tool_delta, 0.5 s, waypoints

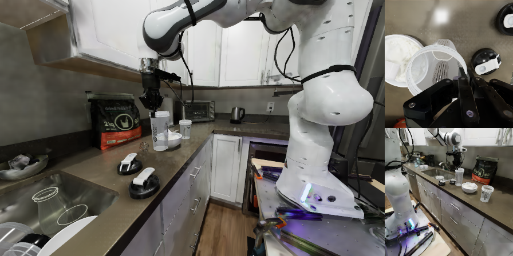R -172 67 531, -1 100 2, -37 2 -93, 5. Camera 284, 0 23 97, 100 -1 0

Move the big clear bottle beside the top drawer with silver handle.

R605380395499502499495
